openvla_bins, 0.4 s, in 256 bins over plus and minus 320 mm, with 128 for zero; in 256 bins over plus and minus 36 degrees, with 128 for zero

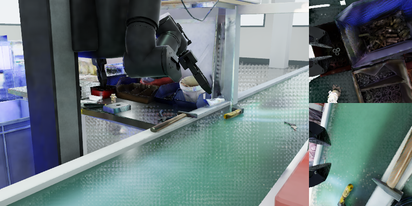R 202 -48 1104, 58 80 14, 13 -26 96, 38. L -286 -102 1667, 13 94 31, 53 20 -82, 17. Camera 364, 0 -97 -24

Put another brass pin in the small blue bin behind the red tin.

128 128 128 128 128 128 108 127 121 126 128 128 128 51
